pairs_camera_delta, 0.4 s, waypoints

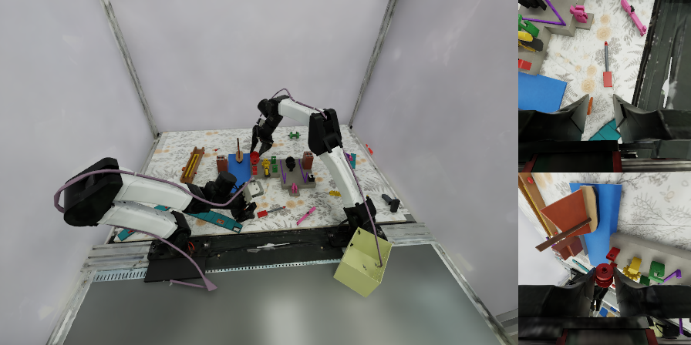R -17 -93 989, -50 64 58, 86 32 38, 35. L -31 137 818, 74 17 65, 33 75 -57, 51. Camera 707, 0 -73 -69

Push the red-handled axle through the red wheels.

R: position x=+0 y=+0 z=+1 rotation rx=+0.3 ry=+0.1 rz=+0.0 grip=-35 | L: position x=+10 y=+11 z=+1 rotation rx=-6.8 ry=+3.4 rz=-6.1 grip=+1
